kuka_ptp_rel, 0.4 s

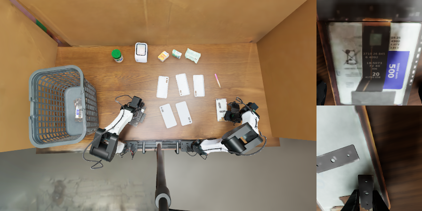R joints -51 109 64 -49 -2 -37, 201 -488 18, 0 5 -100, -25 -97 -4, 14. L joints -20 93 43 -41 0 3, 217 165 16, -2 1 -100, -43 -90 0, 95. Camera 141 1 1019, 15 0 -99, 0 -100 0

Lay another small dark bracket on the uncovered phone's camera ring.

R: PTP_REL {A1 -0.21, A2 -0.26, A3 -0.37, A4 0.42, A5 -0.37, A6 -0.24}
R: GRIP(9.5)
L: PTP_REL {A1 -0.03, A2 -0.60, A3 3.66, A4 -4.26, A5 0.10, A6 -0.04}
L: GRIP(95.2)
